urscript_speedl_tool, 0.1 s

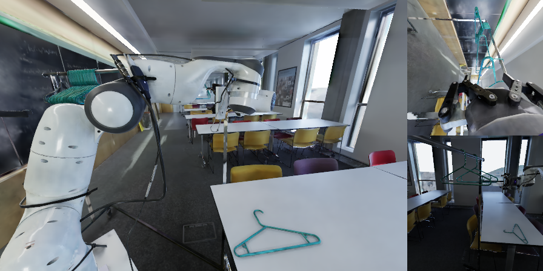R 16 30 785, -70 -2 71, 1 -100 -2, 88. Camera 683, -1 28 96, 100 3 0

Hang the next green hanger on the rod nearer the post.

speedl(in_tool([0.003, -0.005, -0.001, 0.00, 0.00, 0.00]), a=5)
rq_move(0)
